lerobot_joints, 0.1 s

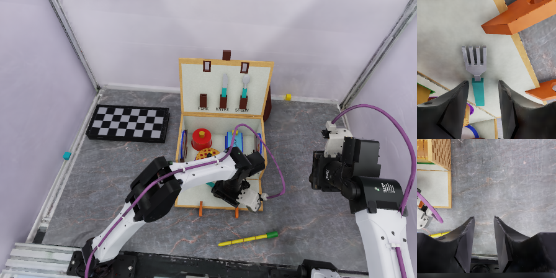R joints -1 59 66 -57 -3 -4, 249 -299 238, 64 5 -76, 8 -100 1, 29. L joints -56 136 111 -66 0 62, 272 -38 23, -2 1 -100, -88 47 2, 40. Camera -83 -12 884, 55 3 -83, 8 -100 2
{"right_j1.pos": -1.4, "right_j2.pos": 59.0, "right_j3.pos": 65.9, "right_j4.pos": -57.0, "right_j5.pos": -3.5, "right_j6.pos": -4.3, "right_grip.pos": 33, "left_j1.pos": -55.8, "left_j2.pos": 135.8, "left_j3.pos": 110.9, "left_j4.pos": -66.3, "left_j5.pos": -0.2, "left_j6.pos": 62.5, "left_grip.pos": 46}

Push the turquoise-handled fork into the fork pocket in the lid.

{"right_j1.pos": -1.4, "right_j2.pos": 59.0, "right_j3.pos": 65.9, "right_j4.pos": -57.0, "right_j5.pos": -3.5, "right_j6.pos": -4.3, "right_grip.pos": 34, "left_j1.pos": -55.4, "left_j2.pos": 135.9, "left_j3.pos": 111.1, "left_j4.pos": -65.8, "left_j5.pos": -0.5, "left_j6.pos": 62.4, "left_grip.pos": 41}
